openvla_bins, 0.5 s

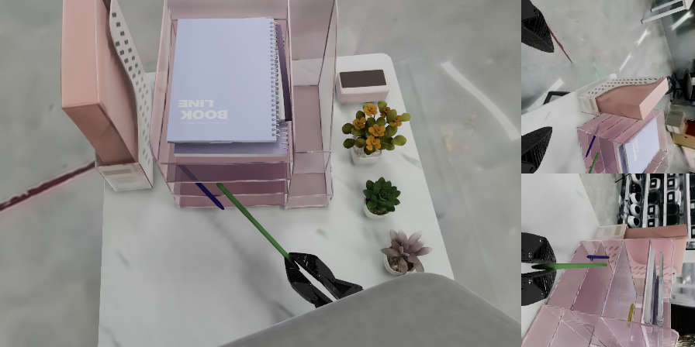R 55 153 771, -64 -53 55, 73 -64 24, 7. L -427 139 498, 21 -47 86, 97 24 -10, 92. Camera 885, 0 -41 -91

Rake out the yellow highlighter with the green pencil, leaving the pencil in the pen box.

177 160 73 126 122 136 0 128 128 128 128 128 128 255
